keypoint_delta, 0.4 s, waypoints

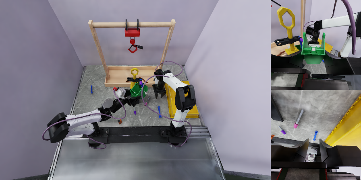R 203 867 468, -7 100 -4, 98 8 19, 41. L 6 669 384, 77 -22 60, 56 -23 -79, 70. Camera 968, 0 85 53, 100 0 0

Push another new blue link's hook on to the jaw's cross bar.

R505542452510499467521491447 L499500501468496538515480471
